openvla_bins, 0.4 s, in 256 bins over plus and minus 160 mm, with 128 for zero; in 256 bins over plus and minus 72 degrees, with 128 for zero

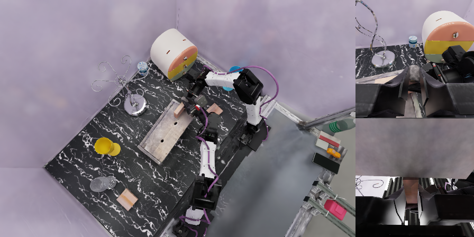R 29 -70 929, -60 79 -16, 80 58 -16, 21. L 39 -92 879, -65 -74 17, 76 -63 16, 22. Camera 1056, 1 -28 -96

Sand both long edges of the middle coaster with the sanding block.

128 128 128 128 128 128 0 110 155 119 129 122 104 0
